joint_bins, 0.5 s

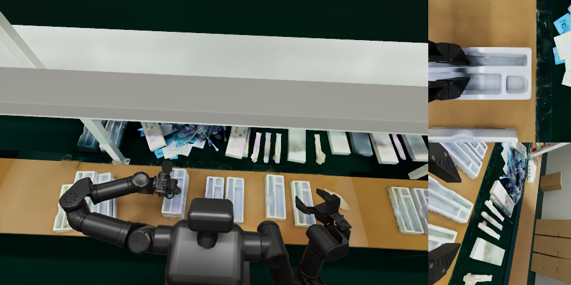R joints 26 -20 -76 -154 -1 75 94, 266 -449 254, 76 31 -58, 36 -93 -2, 108. L joints 71 101 60 -144 157 21 75, 281 207 102, 9 0 -100, -1 -100 0, 24. Camera -95 -16 1345, 49 1 -87, 5 -100 1

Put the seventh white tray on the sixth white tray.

128 128 128 128 128 128 128 255 112 123 140 124 157 135 144 71
